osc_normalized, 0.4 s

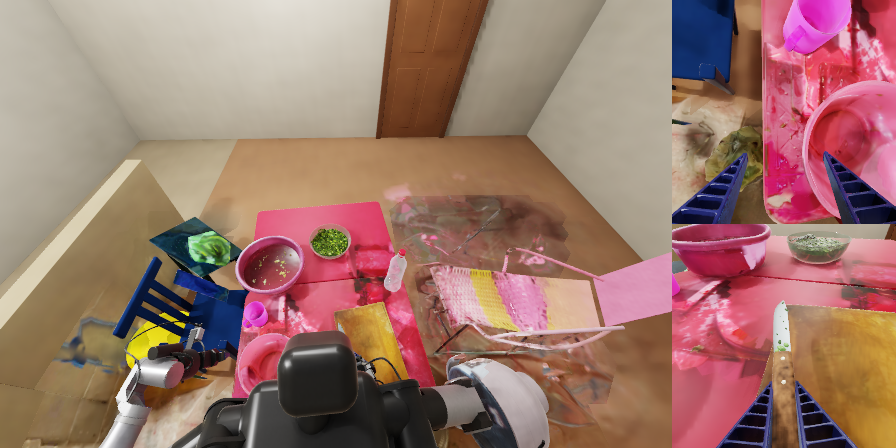R 234 -130 85, 89 28 -37, 30 -95 0, 20. L 254 382 184, 39 -22 -89, 3 -97 26, 72. Camera -47 -60 1240, 66 -5 -75, -9 -100 -2

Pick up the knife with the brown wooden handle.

[0.227, -0.041, 0.093, 0.211, 0.134, -0.123, 1.00, 0.000, 0.000, 0.000, 0.000, 0.000, 0.000, -0.40]
